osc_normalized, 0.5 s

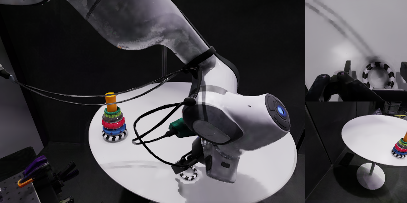R 524 -251 47, 5 56 -82, 100 -9 0, 80. Camera 178 -483 491, 60 64 -48, 73 -69 -1

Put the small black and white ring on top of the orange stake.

[0.020, -0.095, -0.044, 0.000, 0.000, 0.000, -0.82]
